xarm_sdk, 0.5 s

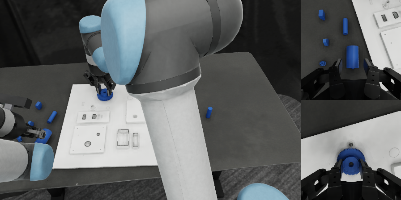R 569 80 42, 0 0 -100, -36 -93 0, 31. L 371 301 75, 40 -15 -91, -36 -93 0, 44. Camera -130 2 726, 67 -10 -74, -15 -99 0
right.set_servo_cartesian([569.3, 79.9, 41.8, -179.8, -0.2, -21.2])
right.set_gripper_position(310)
left.set_servo_cartesian([371.2, 301.3, 75.3, 179.9, -25.2, -21.1])
left.set_gripper_position(438)

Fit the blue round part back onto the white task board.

right.set_servo_cartesian([569.0, 79.8, 35.7, -179.9, 0.0, -21.2])
right.set_gripper_position(47)
left.set_gripper_position(437)
